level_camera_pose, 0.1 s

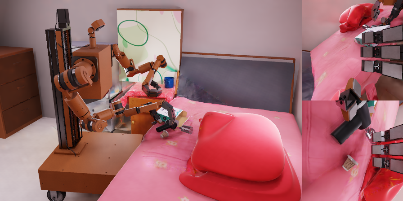R 85 796 1758, 23 97 -11, -45 20 87, 71, tips -132 -44 139, -172 -125 132, -149 -155 130, -126 -181 117. L 76 735 2219, 93 36 -9, -10 1 -99, 35, tips -134 63 126, -131 103 125, -107 130 125, -82 153 114. Camera 860, 0 34 94, 100 0 0
R521699690523597489455520587071t500500500i500500500m500500500r500500500 L519684805593536491490501401035t500500500i500500500m500500500r500500500

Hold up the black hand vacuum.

R521701690521597489455520587070t500501500i501500500r501500500 L519684804593536491490501401034r501499500
